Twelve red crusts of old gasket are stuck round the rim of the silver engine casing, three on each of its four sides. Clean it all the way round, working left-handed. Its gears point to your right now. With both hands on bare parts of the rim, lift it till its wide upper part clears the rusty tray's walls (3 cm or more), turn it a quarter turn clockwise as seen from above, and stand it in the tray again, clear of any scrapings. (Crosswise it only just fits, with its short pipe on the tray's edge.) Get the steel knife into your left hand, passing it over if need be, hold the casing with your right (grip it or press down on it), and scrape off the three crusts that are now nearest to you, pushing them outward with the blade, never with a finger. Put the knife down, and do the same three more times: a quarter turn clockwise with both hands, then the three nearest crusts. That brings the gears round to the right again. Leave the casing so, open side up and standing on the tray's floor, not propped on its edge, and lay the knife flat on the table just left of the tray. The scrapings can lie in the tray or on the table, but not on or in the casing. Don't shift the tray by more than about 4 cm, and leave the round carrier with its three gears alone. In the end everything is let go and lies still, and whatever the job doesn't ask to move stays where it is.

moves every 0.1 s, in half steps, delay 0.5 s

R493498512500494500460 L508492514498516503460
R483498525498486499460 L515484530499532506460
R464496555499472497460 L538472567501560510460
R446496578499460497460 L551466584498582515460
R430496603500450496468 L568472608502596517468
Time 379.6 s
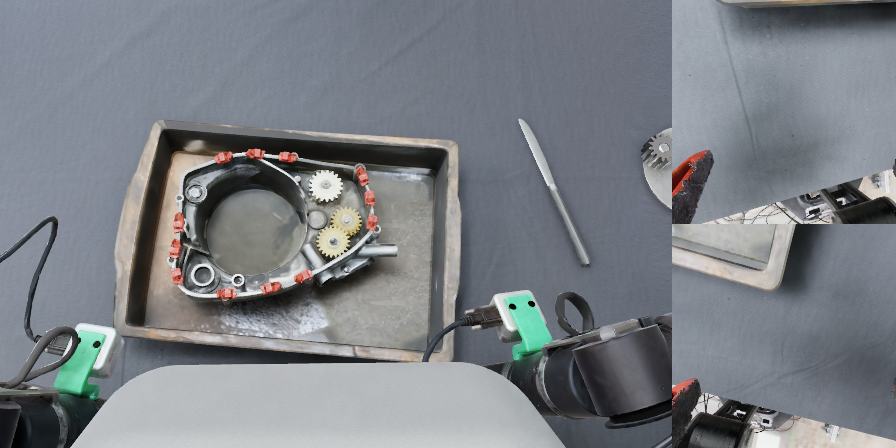C570 R548687271483598506597515518099 L453692265522597514596481480100

R420496616499444493483 L574480612506604517484
R409496628501436494495 L571490602508598518500
R404496632501432494500 L565496592511590518500
R403496634502434492500 L551502568509566512500
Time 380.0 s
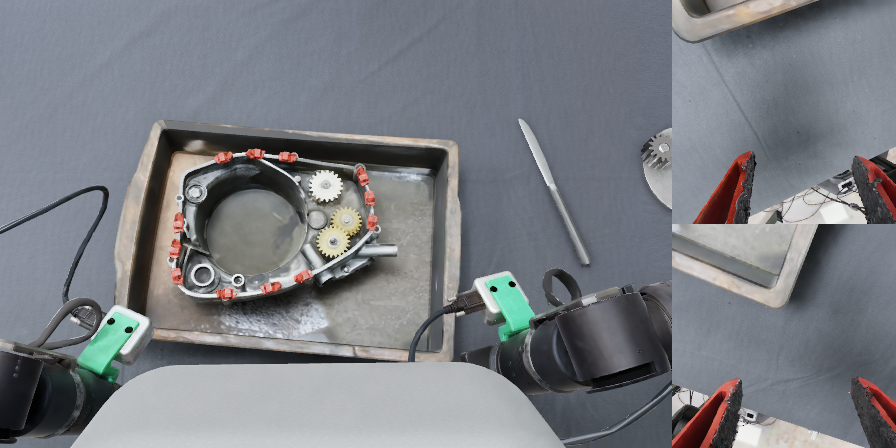C570 R543687282486599501590512541033 L459688275516599499576487436033

R402496631504434493500 L538506547507544508500
R406496621506438494500 L517506526504522505500
R412498611506442494500 L504504514503504502500
R422498592505452496500 L499502506
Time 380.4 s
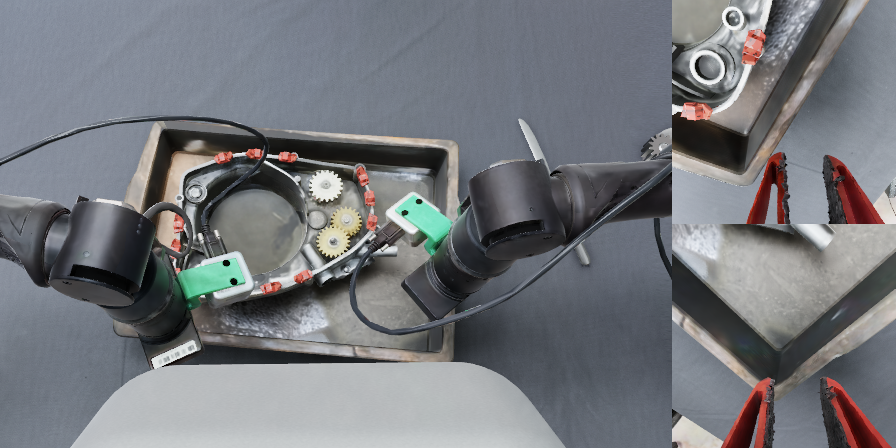C570 R529687308493600496562507578022 L471687293504600497520496402023

R431500576504462498500 L498502503
R452506548503476499500 L498502503
R467510525503488499500 L498500503
R481508510502494501500 L498500503
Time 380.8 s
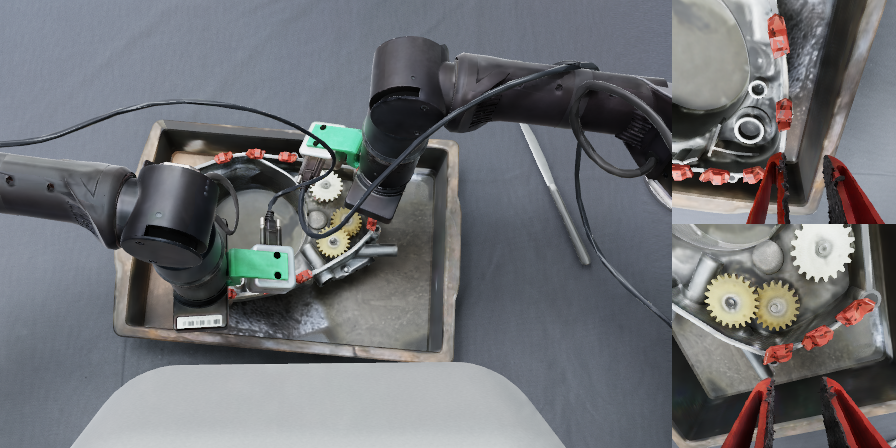C570 R515687332499600498523502597022 L475688297501600499505499400023

R491504504
R496504500
R495502501
R495502501
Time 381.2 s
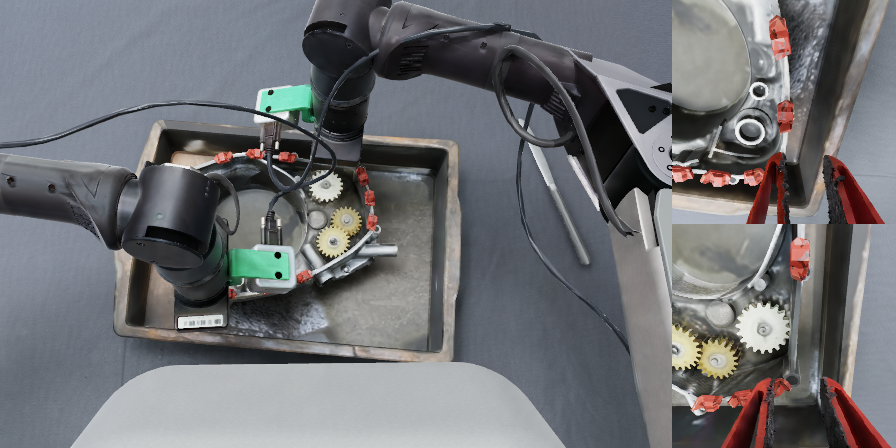C570 R507688341501600500507500600022 L475688297501600499505499400023

R495502501
hold
hold
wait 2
R496506500 L495502504500502500500
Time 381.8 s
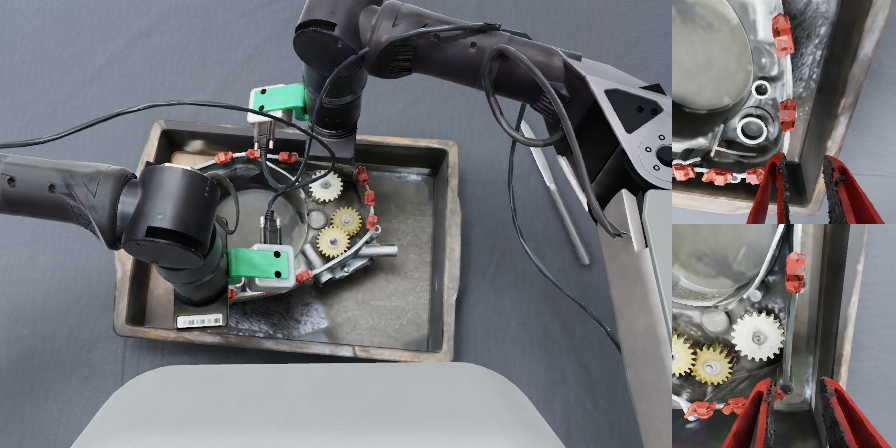C570 R507688341501600500507500600022 L474688298501600500506500400023

R490510497500502500500 L489506507
R485520494500504500500 L483518509500504500500
R481526494500506500500 L478528510500504500500
R487534495 L483536506
R493536496 L487540502
R498534496 L494542499
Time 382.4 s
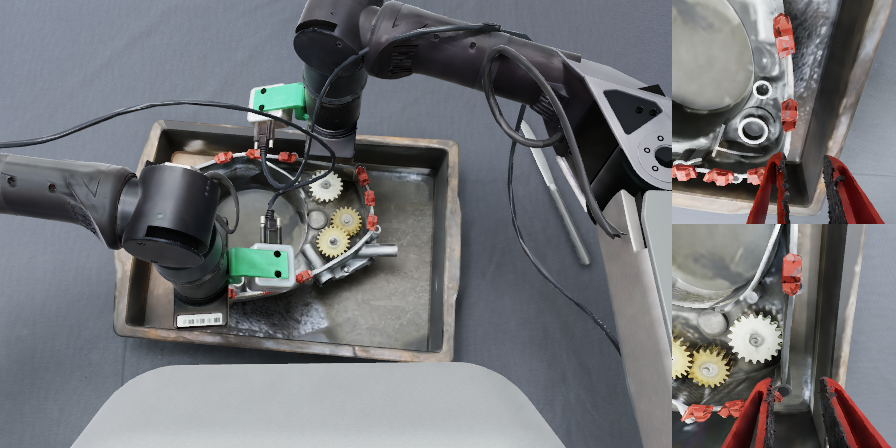C570 R507689342500600500507500600022 L474689298501600500504500400023

R498532499 L495542497
R498524499 L497534498
R497518498 L498526496
R497508498 L498514499
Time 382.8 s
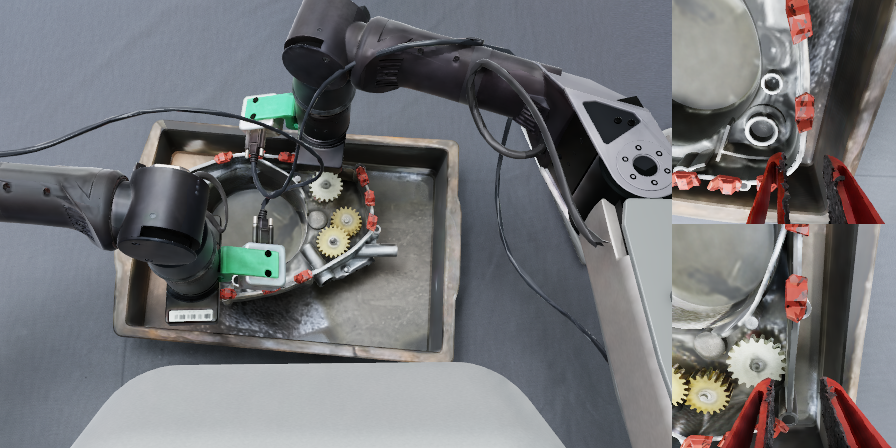C570 R504695341500600500510500599022 L472694300500600501502501400023

L499508497
R498500499500498500478 L498502499498502499477
R498500499500500500478 L498502499498502499477
R498498499500500500490 L498502499500500500490
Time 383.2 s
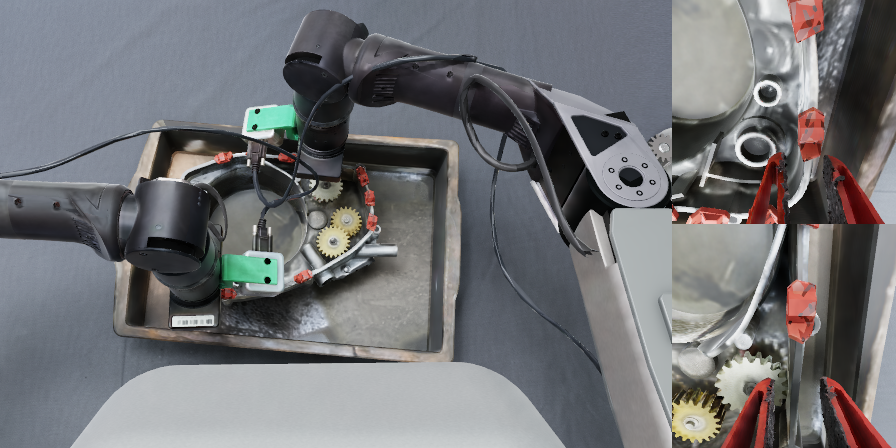C570 R504700341501600500511500599022 L471701300500600500502500400023

L498500499500500500495
hold
L500500500498500499496
L498500499
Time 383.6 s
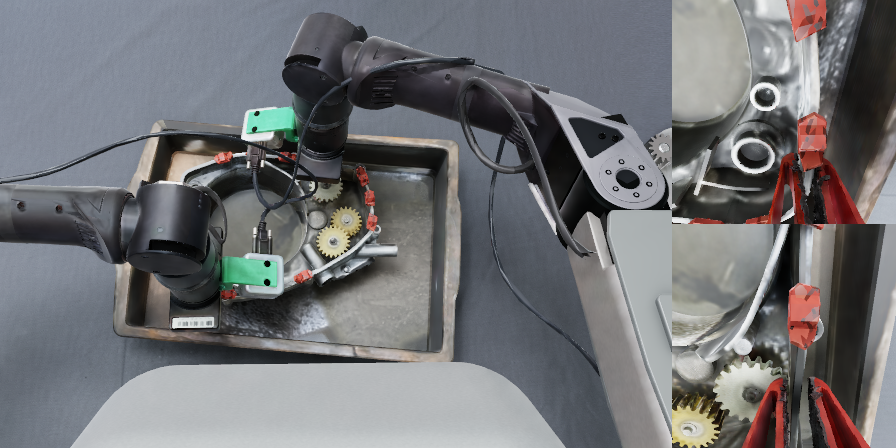C570 R504700341500600500510500599005 L471702300500600500502500400006

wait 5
R500494500 L500492500
R500486500 L500486500
R500470500 L499470497
R500456500 L499454502
R503438506 L501440510
R504424516 L502432520509502500496
R506426517 L502436522511504501496
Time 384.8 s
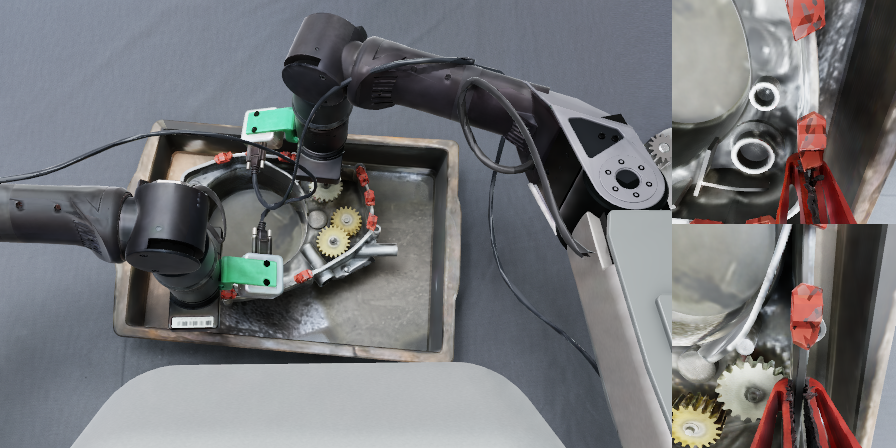C570 R504700341500600500510500599005 L471702300501600499502499400006

R507436511503504499496 L501442519509506500496
R519454499501516498496 L493460524507518499496
R530466492503526499496 L489472531507528499496
R540474482503540499496 L484480544507540499496
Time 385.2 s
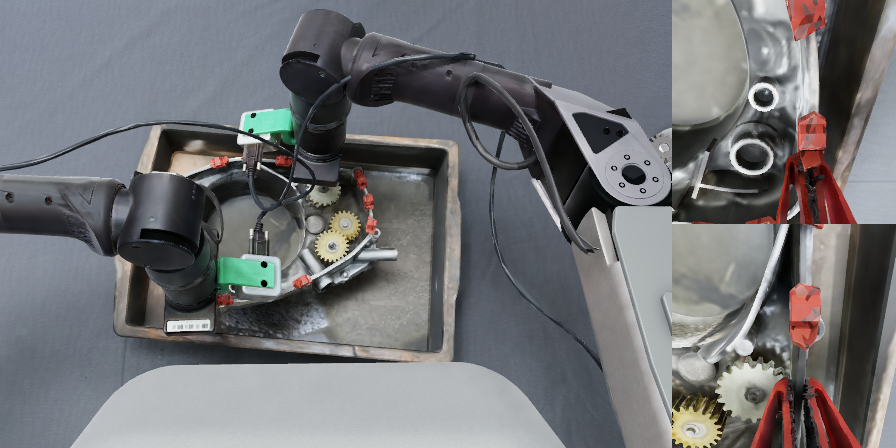C570 R503694339500600498510502599005 L471694298501600496503496400006

R551476476501550498496 L484482553505550499496
R555478464501558498496 L486482568506558497496
R555480456501564498496 L490484575504564498496
R551480446501570498496 L499484582504570498496
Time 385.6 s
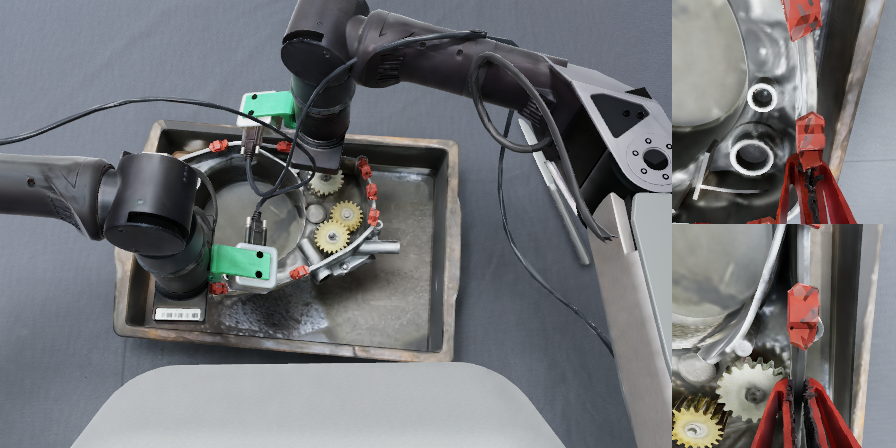C570 R505689337500600498521502598004 L469690299500600496491496400006

R548482440501572498496 L508482587504572498496
R538482437501572498497 L524482592505572499496
R531484437499574497497 L534480593505574499496
R522484441499570497497 L547480591504572500496
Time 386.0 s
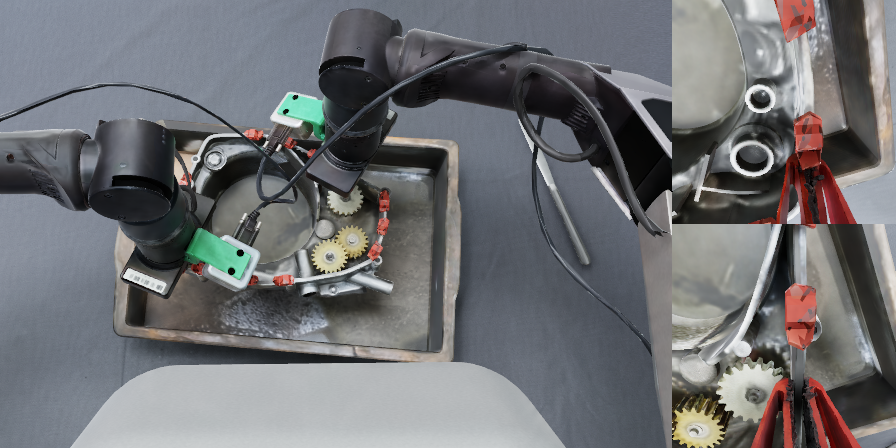C570 R514688329501600497560502580004 L465690309501600496450497413005

R514486443498566499497 L554476586504568500496
R504486452498560499497 L557476574506560501496
R499488458498552499497 L556476567506554501496
R495488469500540500497 L550474554506544501496
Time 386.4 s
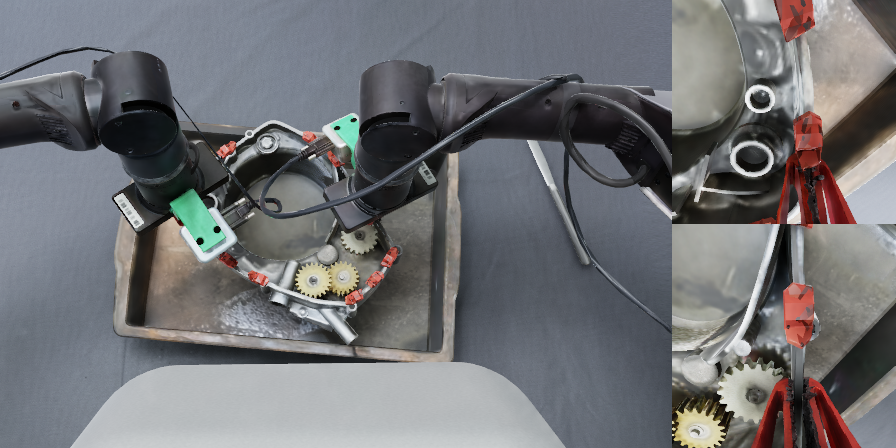C570 R519688315500600497593501536004 L467691324502600494412499452005

R493488475500532500497 L543474545506534501496
R496488486500518500497 L530472533508520502496
R500488496500506500497 L516472525508508502496
R500488500 L507472520508504502496
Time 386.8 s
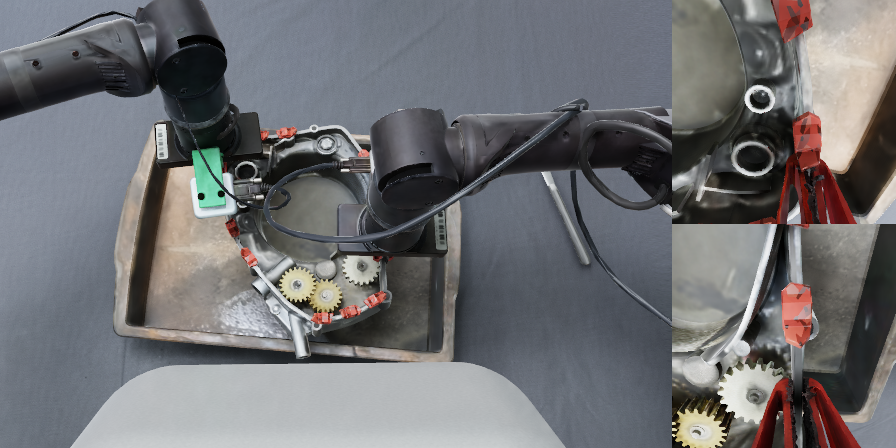C570 R519687305499600495600500491004 L477691336501600492400501496005

R500488500 L504472521508502502496
R500488500 L502472520508502502496
R500488500 L502472520508502502496
R500490500 L502472520508500502496
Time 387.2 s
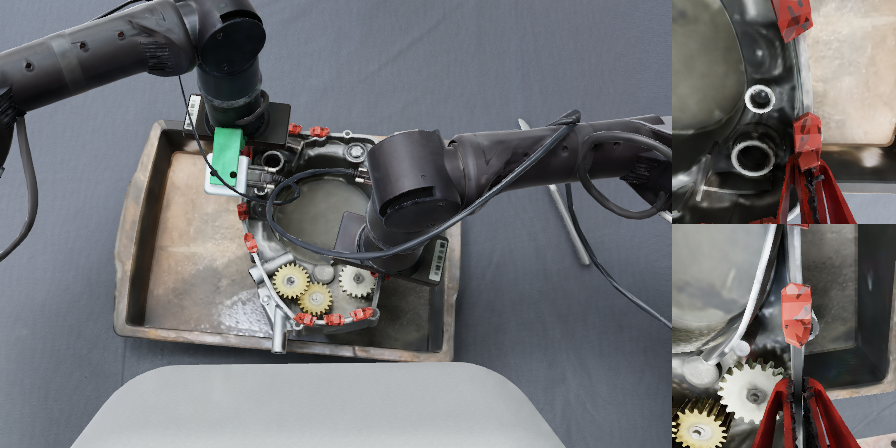C570 R519687302499600495597500475004 L482692339500600492401501512005

R501494498 L502478517506500501496
R501498494 L503486511
R499500493 L501492507
R499502493 L499494506
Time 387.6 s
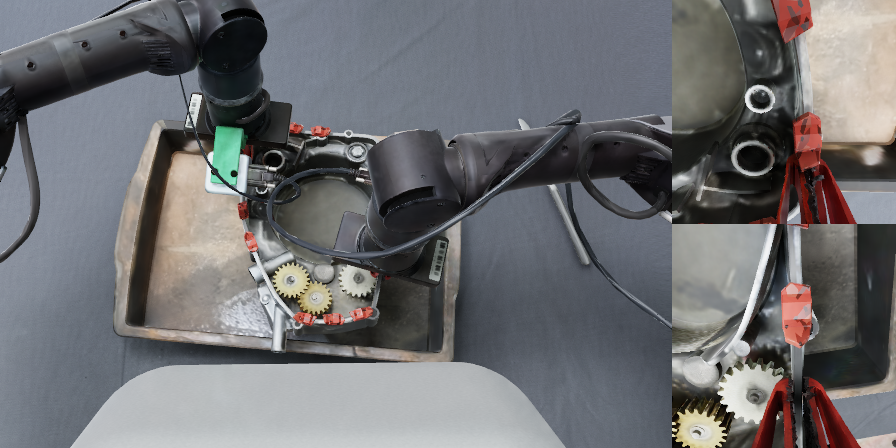C570 R519687302499600496597500475004 L482691340500600492401501512005

R499502495 L499494506
R499502495 L499496506
R500502496 L499496506
R500502496 L497496505
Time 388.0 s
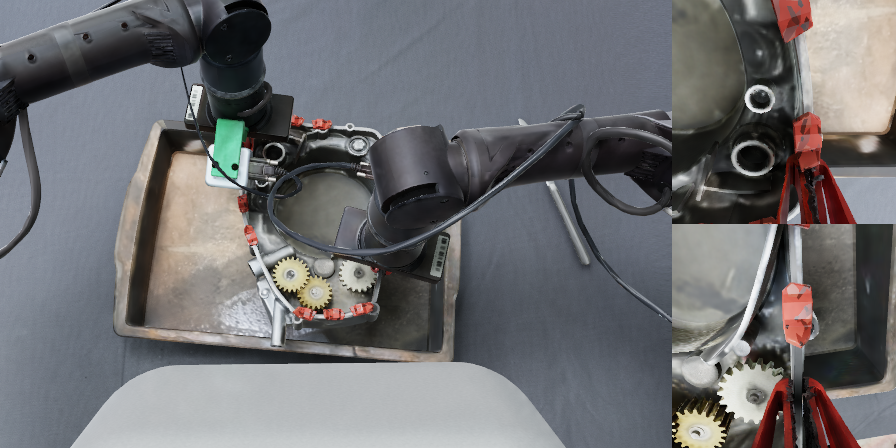C570 R519685303499600497597500475004 L483689341499600493401499513005

R500502496 L500496504
R500502496 L500496504
R500502496 L500498504
R500500496
R500500496
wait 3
R499508497 L497506501
R499516495 L498514499
R499528495 L498528499
R499540495 L498542496
R500546496 L497552494
R501548498 L499554495
R501542498 L498548496
R501536498 L499542497
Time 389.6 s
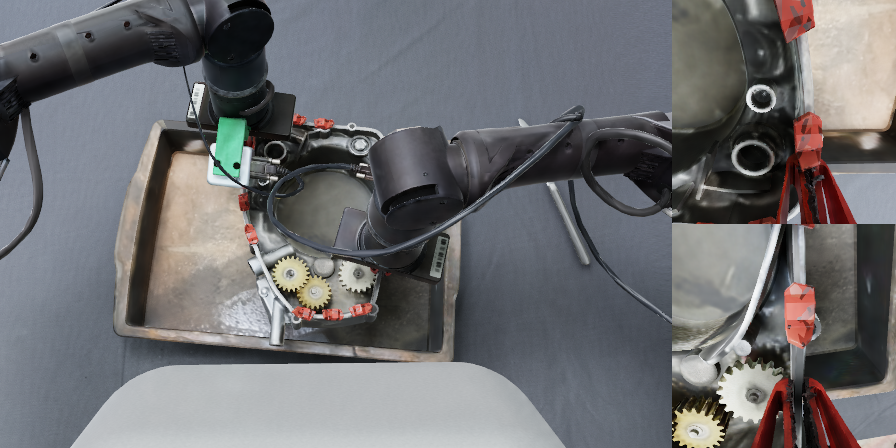C570 R519687303498600497597501475004 L483690342499600495401499513005

R501526498 L499532497
R502520501 L498524499
R502512501 L498516499
R502508501 L498512499
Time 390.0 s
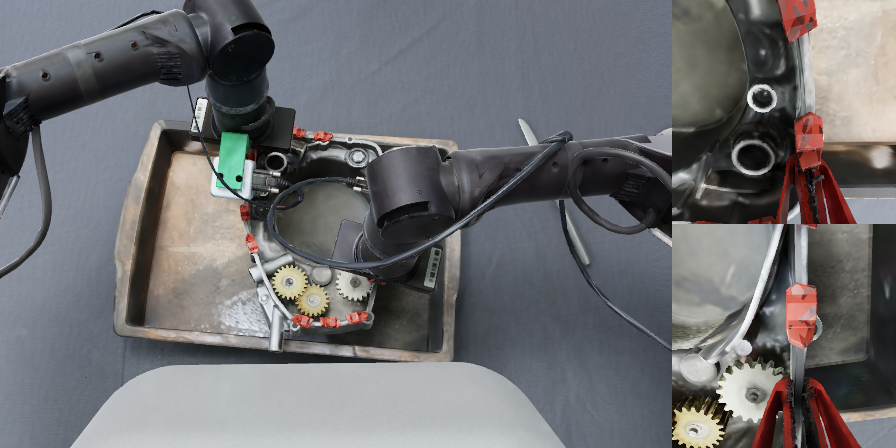C570 R519695302498600496597501475004 L483698341499600494401500513005

R502506501 L498510499
R502504501 L497508498
R502504501501500498518 L497508498502500501518
R502504501501500498518 L497508498500500500518
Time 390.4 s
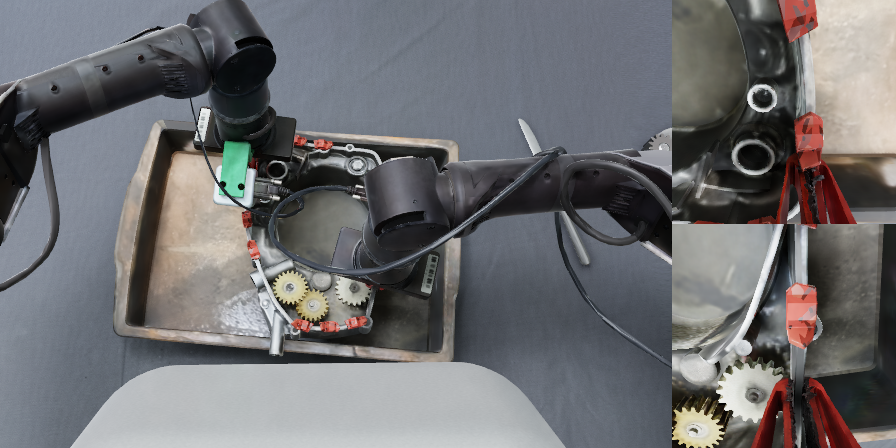C570 R519699302498600496597501475004 L483701341499600494401500513005

R502506508503504499514 L496510491497502501513
R504506521507506499500 L500524472491502500500
R504504516506504501500 L501526473491502500500
R503504511 L502522476493500501500
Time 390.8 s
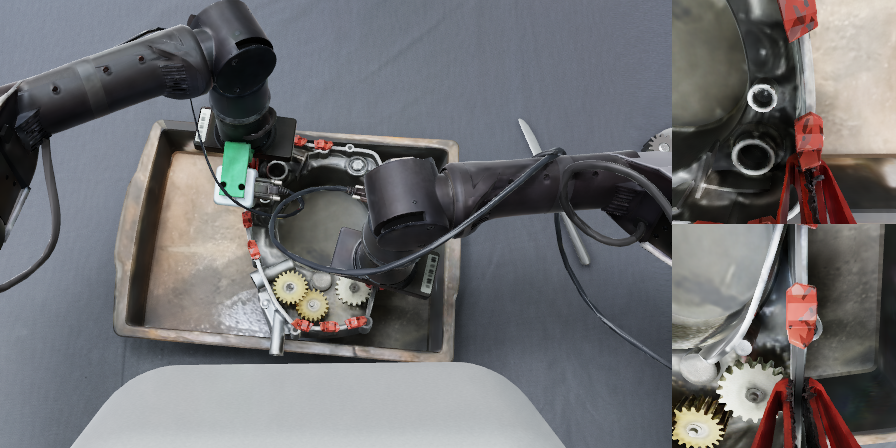C570 R518699301498600495597500477007 L483701342499600496401500512009

R503502506 L504514481493500501500
L506504490
L507500495
L505500496
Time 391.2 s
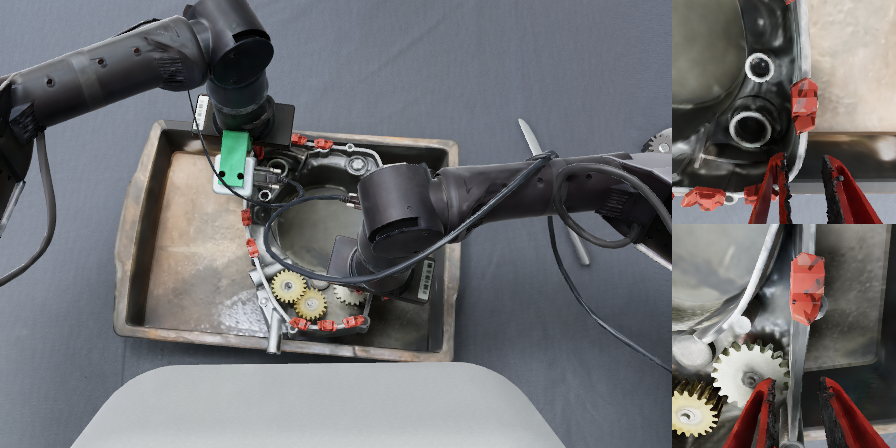C570 R518699300498600495597500478021 L482700344499600498401500512022

L504500498
hold
hold
hold
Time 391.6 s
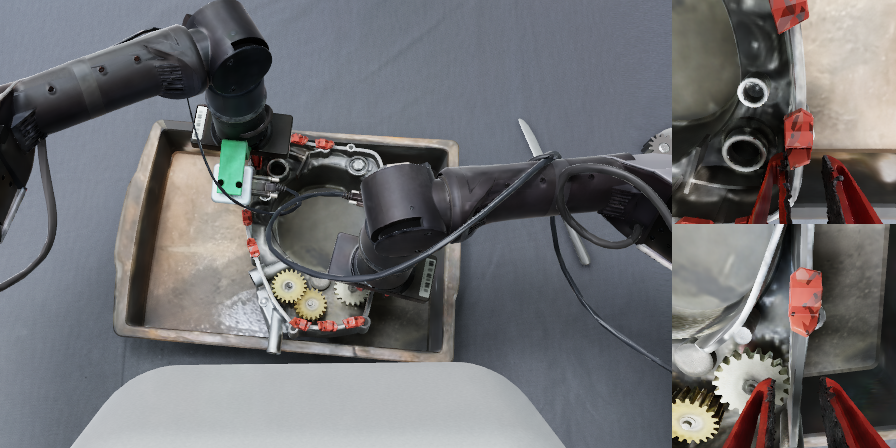C570 R518699301498600496597501477021 L482702342499600496401499512022

hold
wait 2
R502488501 L500486500
R502476501 L500472500
R507456504 L501444498498490499500
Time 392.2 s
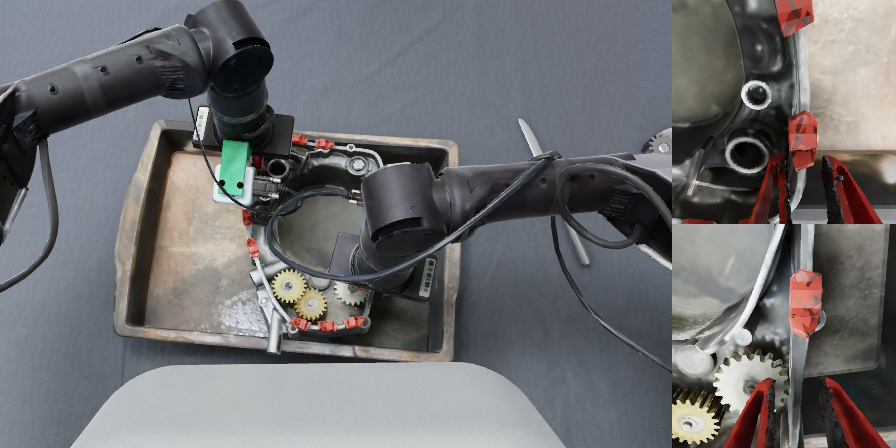C570 R518699301498600496597501477021 L482702342499600495401500512022

R511440509500496500500 L502420497497480501500
R533442530501490498500 L502408492491462500500
R554452547501484498500 L503406486485446498500
R579472568500482500508 L505418480480430495500
R596486582502482501508 L507430476476420493500
R613494592503482499505 L505460471476410486508
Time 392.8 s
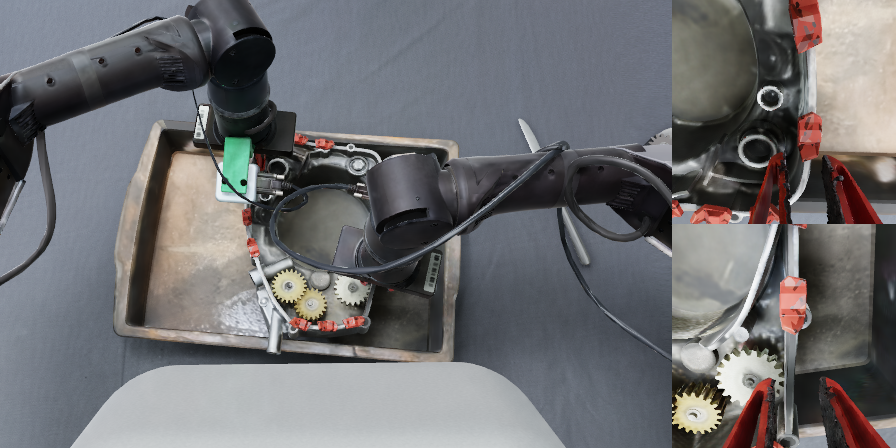C570 R520693302499600496597500475021 L483694340499600492400500505022

R617494597501480498500 L508480470477404480508
R620494601500480500500 L505492464479400472505
R619494602502478501500 L504500461481394469500
R613504597502480501500 L498502455489396464500
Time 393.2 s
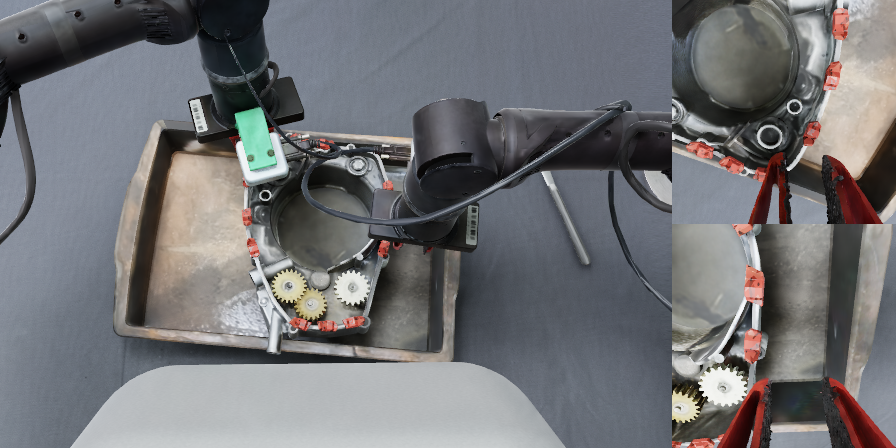C570 R536688317500600497600500494029 L486678333512596476413498450023

R603512591502482501500 L497502457496396463500
R584534575501484503500 L495502456502402464500
R569552565499486502500 L499502453507410467500
R539564541499488502500 L502500455514422471500
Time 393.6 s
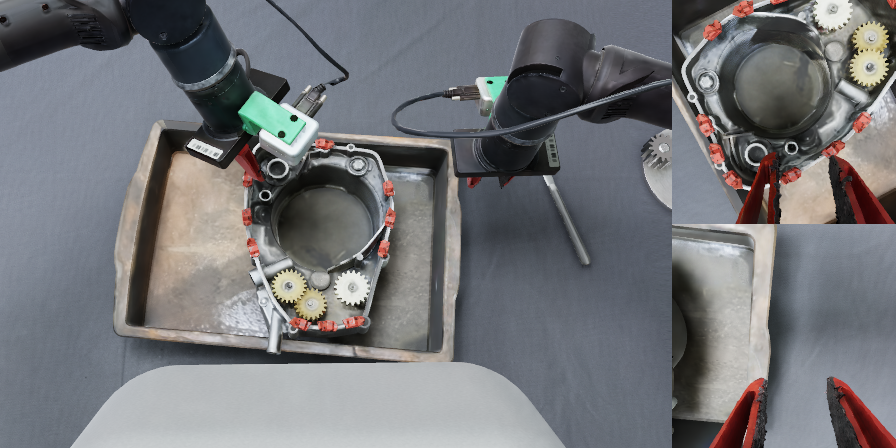C570 R560688337501600499599499512029 L491675326546587485471499404029

R514564524499492502500 L509498457517428475500
R495544509499494502500 L509502459514442480500
R489526503 L513502461512456486500
R486508501 L514506471507476492500
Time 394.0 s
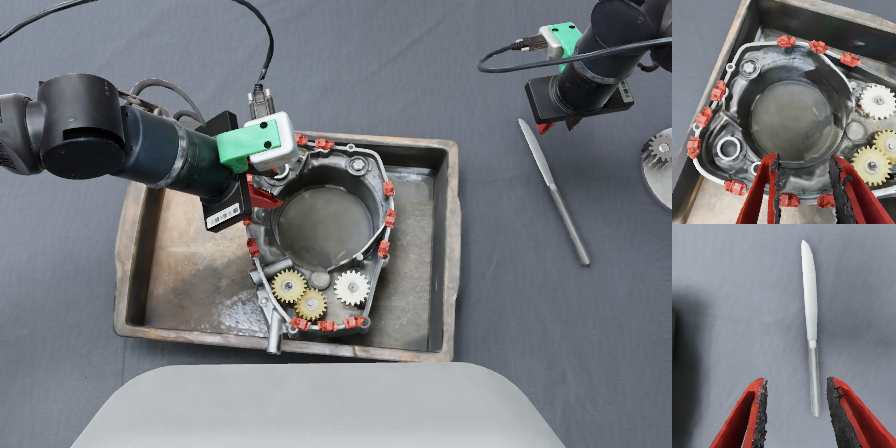C570 R578693352501600500597499523029 L491676322561576522536499407029

R487500502 L517508478503492495500
R487496502 L508504491
R489496503 L503502495
R487496502 L503498495
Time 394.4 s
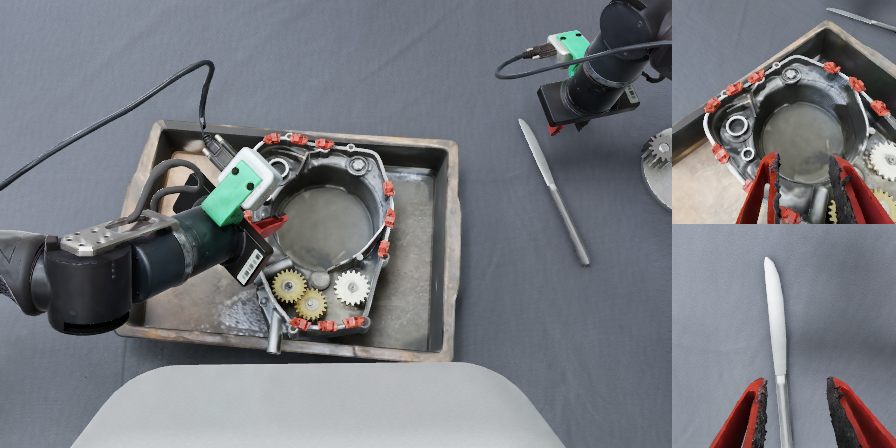C570 R581703354501600499597499525029 L492676316551563558575500434029

R490498501 L502498497
R494498499 L502498497
L502498497
hold
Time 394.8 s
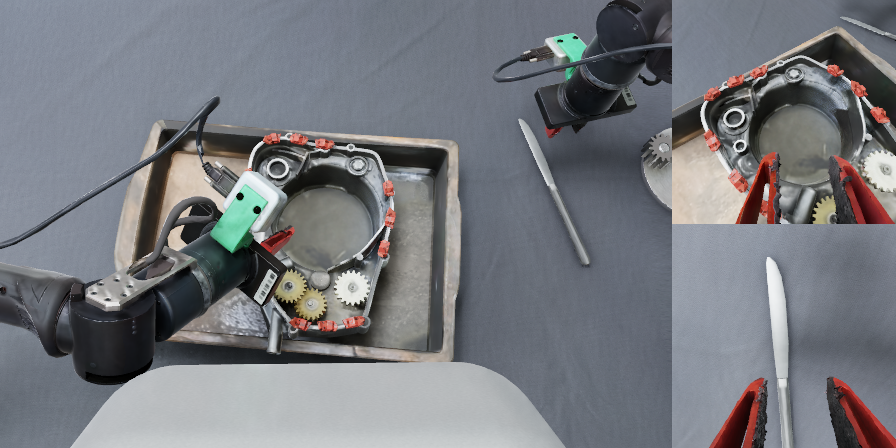C570 R581703355501600499597499525029 L493677314550562560577500436030

hold
hold
hold
R495506504
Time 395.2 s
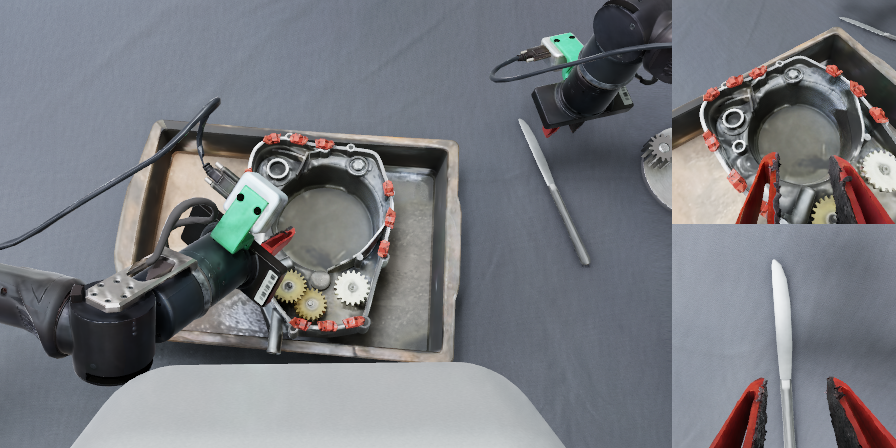C570 R580703355501600500597499526029 L493677314551562560576500436030

R492512509500496500500
R485528514500494500500
R482542515500494500500
R484558507
R489562503
R496560500
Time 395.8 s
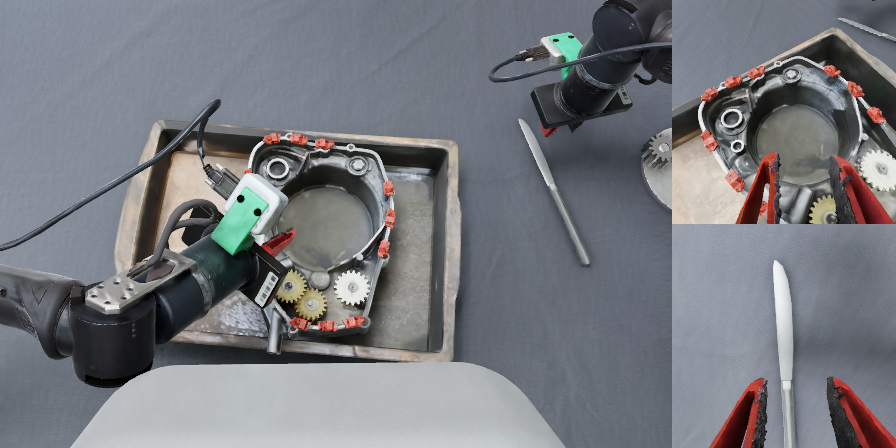C570 R579704356501600500596499527029 L494677314551562560576500436030

R498554499
R498538499
R498524499
R500512500500498500470
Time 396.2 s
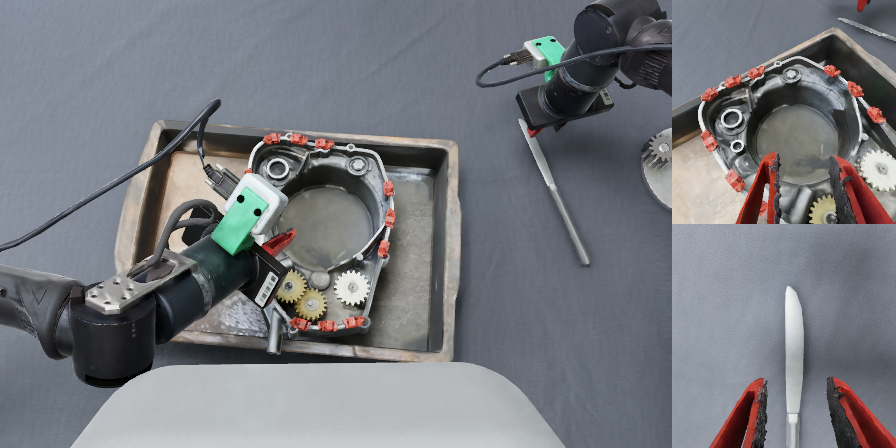C570 R577713358500600500595500530029 L494677314551562560576500436030

R502504501500498500470
R502502501500500500484
R502502501501500498490
R502502501501500498490
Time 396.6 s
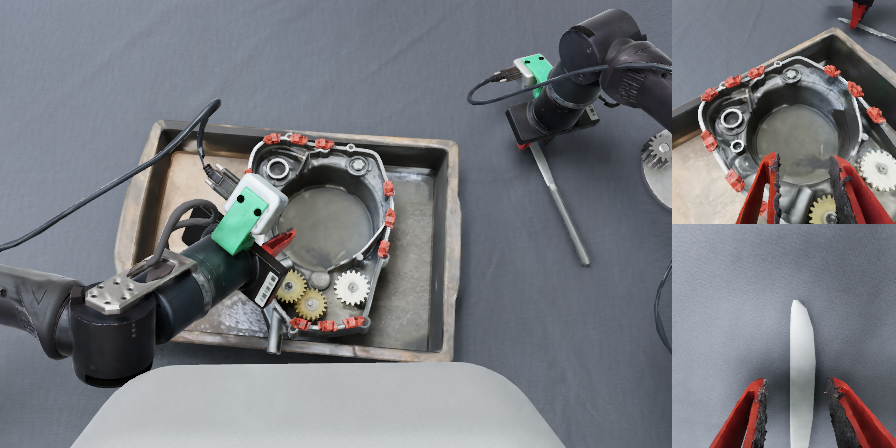C570 R576720358500600500596500530029 L494677314551562560576500436030

R503502499498500499490
hold
hold
hold
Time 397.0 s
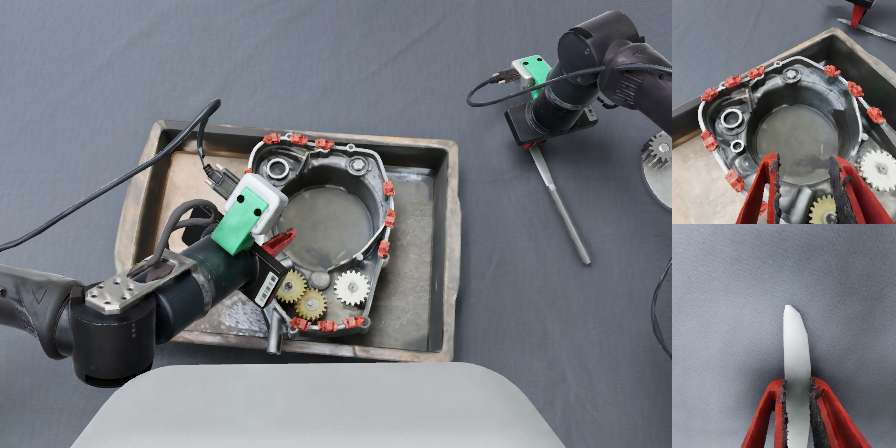C570 R577721358500600500595500530010 L494677314551562560576500436030

hold
hold
hold
R498488499
R498474499
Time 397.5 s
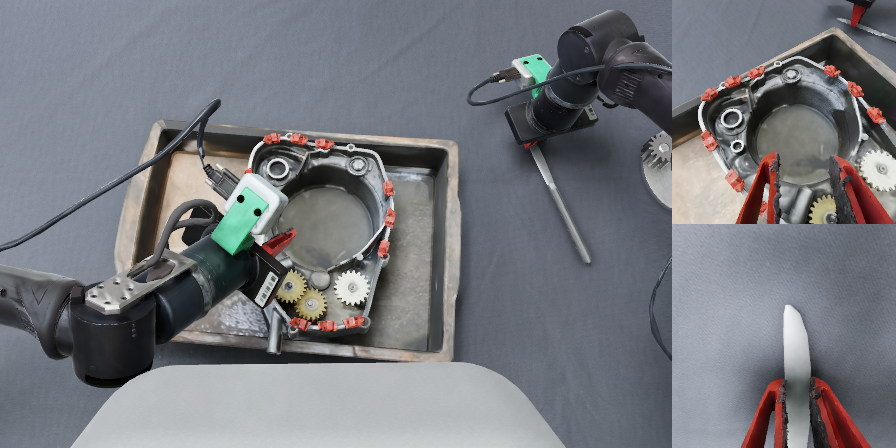C570 R577721358500600500595500530010 L494677314551562560576500436030

R487444495500506500490
R479418493503512499490
R451394486504520500490
R429390475503530499490
R400396461503538499490
R377402453503542499490
R361424446502544501490
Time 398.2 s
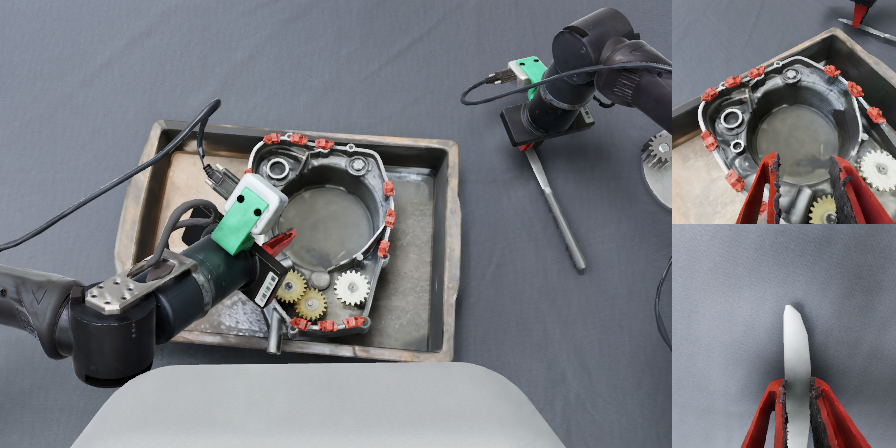C570 R571712355500600498597501523010 L494677314551562560576500436030

R353444444502546501490
R350470440502546501490
R351486438500546500490
R363492445500540500490
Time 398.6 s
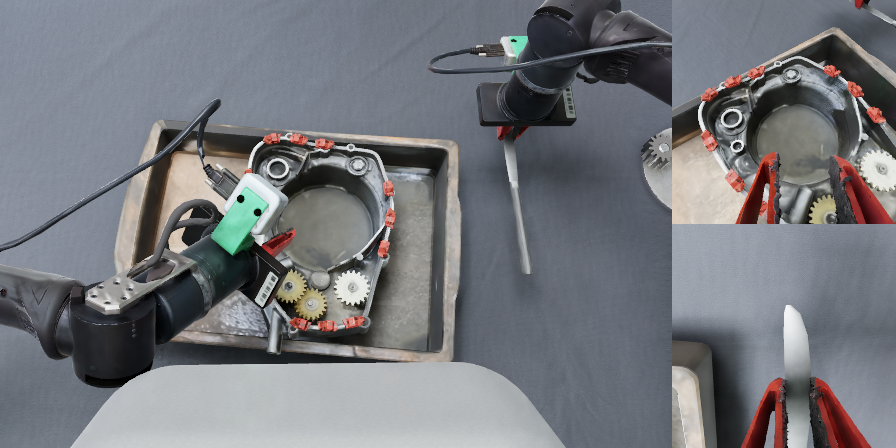C570 R556696348501600499600499494010 L494677314551562560576500436030

R376494450502534501490
R404494462502526501490
R426496469500520500490
R459496483501510498490
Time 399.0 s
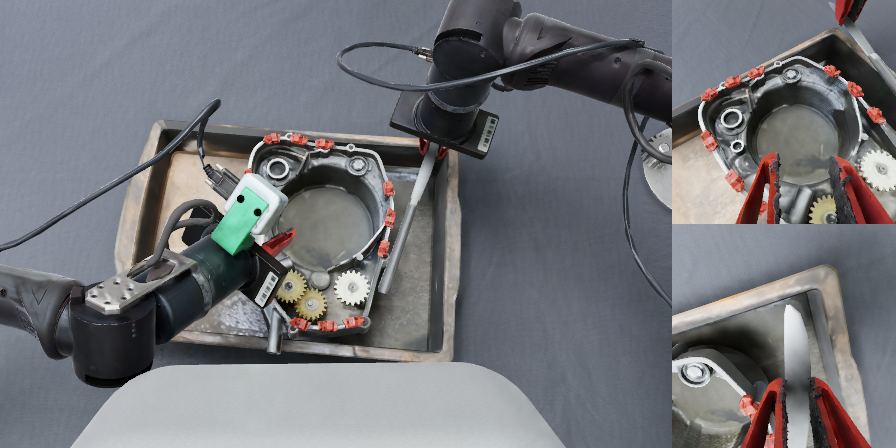C570 R528689337500600499590499456010 L494677314551562560576500436030

R481496494
R496496502
R502496504
R502496504
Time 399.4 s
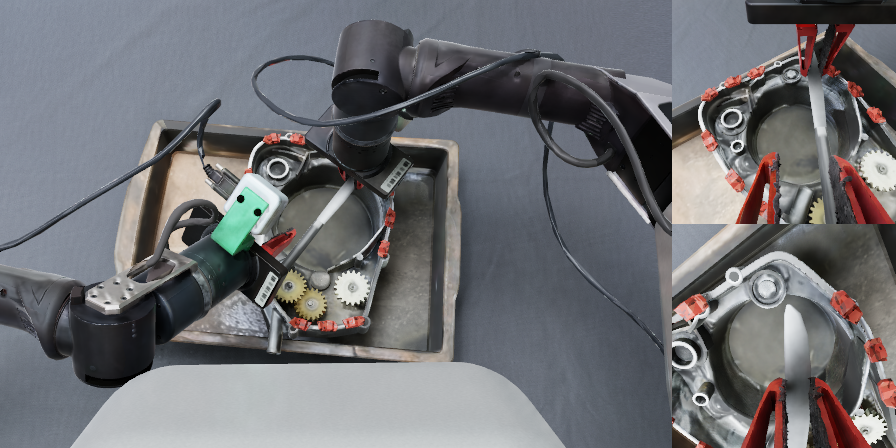C570 R508688328500600499578500437010 L494677314551562560576500436030

R502496504
R501498503
hold
L502506497
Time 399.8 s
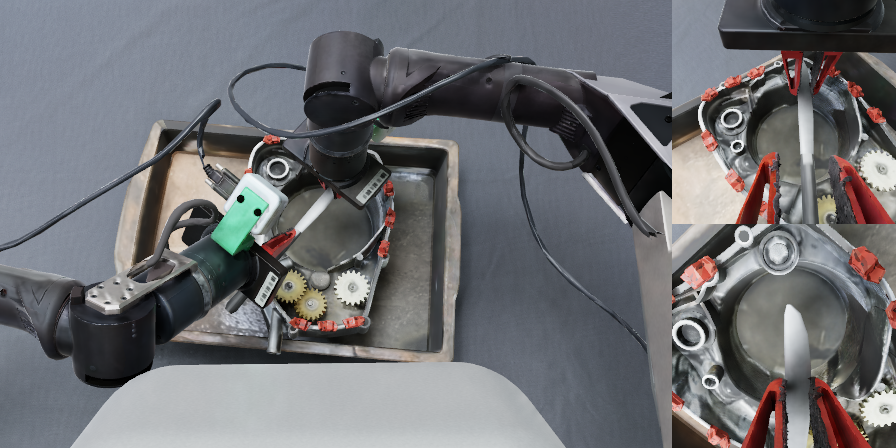C570 R506688327500600499578499437010 L494677314551562560576500436030

L502512492500498500500
L501526487500496500500
L504536484
L503544486
L501546494
L500542500
L499536502
L499522502
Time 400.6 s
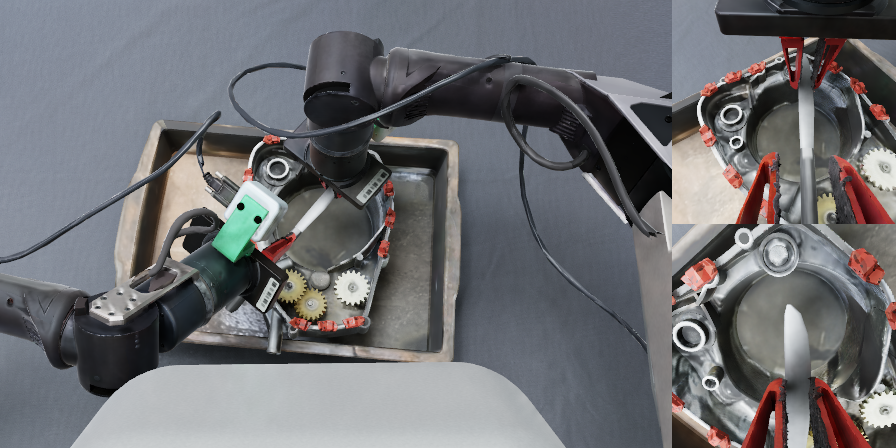C570 R506688327500600499578499437010 L494681312550561561578500437030

L499514502
L499506502500498500471
L498504503500498500471
L499502502499500502484
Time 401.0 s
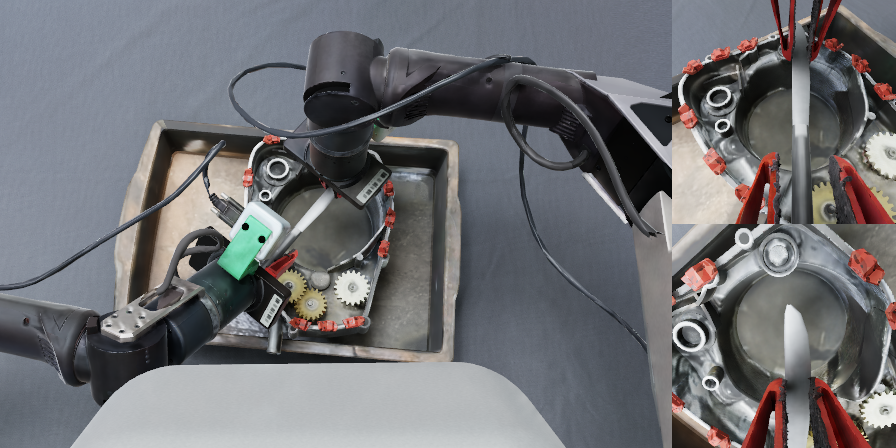C570 R506688327500600499578499437010 L494688311550562561578500437030

L501502503499500502490
L501502503500500500490
L502502501500500500490
hold
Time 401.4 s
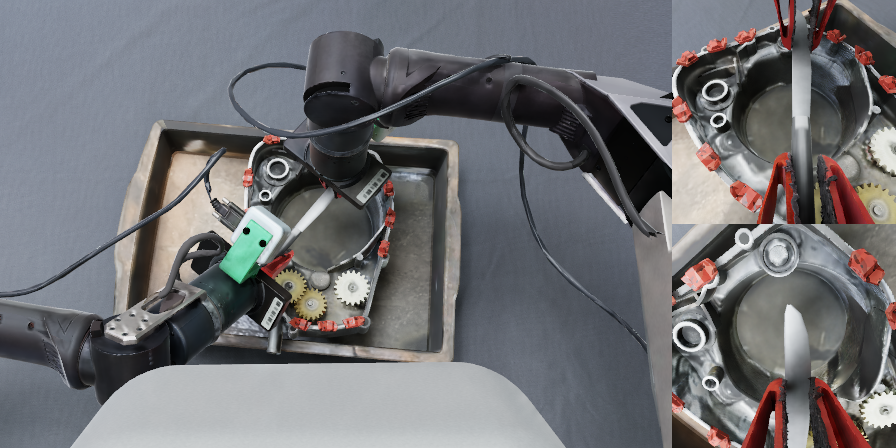C570 R506688327501600499578499437010 L494689311550562561578500437012

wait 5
R500500500500502500520
R500500500500502500520
R500500500500500500516
hold
hold
hold
hold
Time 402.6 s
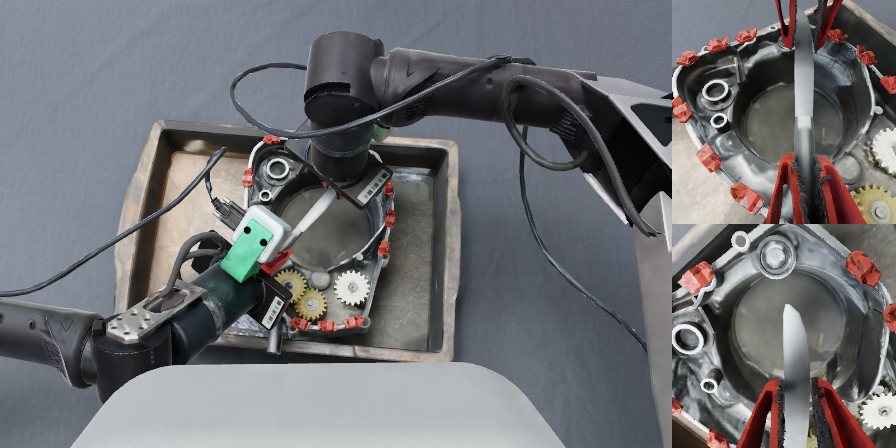C570 R506688327501600499577499436027 L494689311549562561578500437012

R500498500
hold
R500480500
R500464500
R501454503502498501492
R501454503502496501492
R505472503500486500495 L492496491498524499490
R507488504501476498500 L484492479498548499490
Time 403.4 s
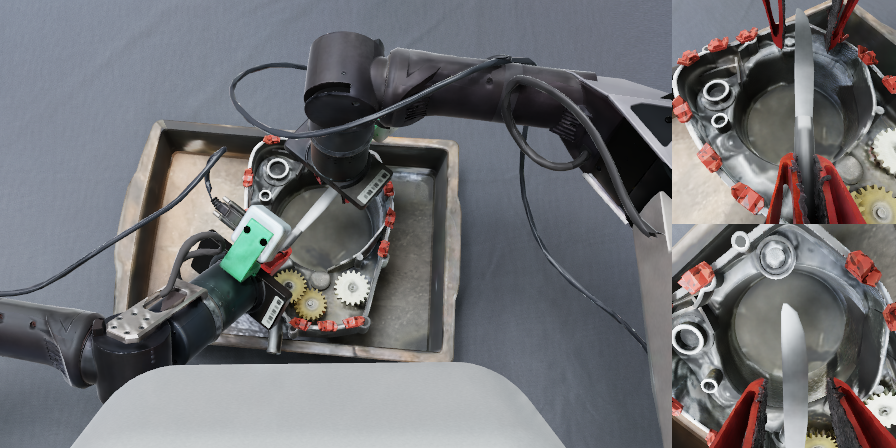C570 R506688327501600499577499436029 L494689311549562561578500437012

R508498502501464498500 L454488476498576499490
R509500505501454498500 L440490473497598501490
R511500509501442498500 L435504486496588500490
R513500510501434498500 L446516485497584498490
